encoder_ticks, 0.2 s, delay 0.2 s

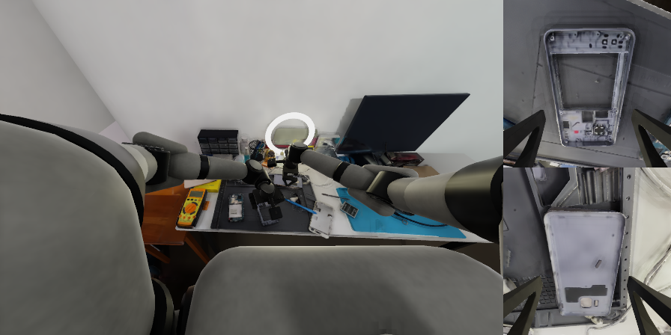R joints -36 19 -47 -77 -38 47 -76, 563 -120 39, -1 0 -100, 99 -17 -1, 89. L joints -57 24 -88 -88 -37 -7 -60, 411 2 31, 0 0 -100, -27 96 0, 88. Torso joints 686. Base. Camera 66 60 617, 70 0 -71, 0 -100 -1
1638,2262,1510,1169,1614,2579,1185,89,1397,2317,1051,1043,1630,1968,1363,88,686,0,0,2048

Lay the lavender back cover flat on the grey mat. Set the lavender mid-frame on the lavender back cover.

1648,2247,1516,1193,1607,2565,1198,89,1413,2306,1051,1063,1617,1966,1372,90,686,0,0,2048
